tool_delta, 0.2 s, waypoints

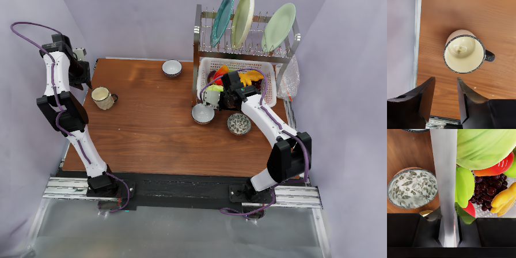R 198 745 514, -1 87 50, 8 -49 87, 12. L -485 751 608, -10 94 32, 98 4 18, 35. Camera 916, 2 89 46, 100 -2 0

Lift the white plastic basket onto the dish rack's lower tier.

R503514505498502499488 L500500500500500500500
